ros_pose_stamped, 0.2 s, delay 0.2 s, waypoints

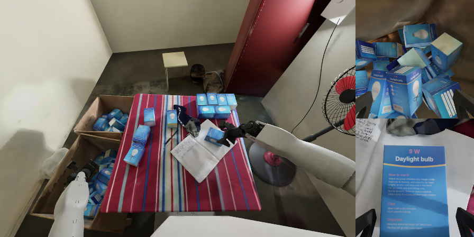R 528 -202 72, 24 51 -82, 90 -43 0, 88. L 355 618 -66, 42 30 -86, 79 -59 17, 89. Base. Head 0 57. Camera 160 62 830, 55 0 -84, 0 -100 0
right_pose: {position: {x: 0.5277, y: -0.2021, z: 0.0721}, orientation: {x: -0.807, y: -0.509, z: -0.252, w: 0.159}}
right_gripper: {position: 0.0878}
left_pose: {position: {x: 0.3548, y: 0.6175, z: -0.0662}, orientation: {x: -0.852, y: -0.450, z: -0.266, w: 0.038}}
left_gripper: {position: 0.0894}
base: {forward: 0.0000, left: 0.0000, turn_left: 0.000}
head: {pan: 0.000, tilt: 0.995}

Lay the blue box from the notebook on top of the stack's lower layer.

right_pose: {position: {x: 0.5305, y: -0.1933, z: 0.0614}, orientation: {x: -0.807, y: -0.510, z: -0.252, w: 0.160}}
right_gripper: {position: 0.0887}
left_pose: {position: {x: 0.3539, y: 0.6187, z: -0.0669}, orientation: {x: -0.853, y: -0.448, z: -0.267, w: 0.032}}
left_gripper: {position: 0.0900}
head: {pan: 0.000, tilt: 0.997}
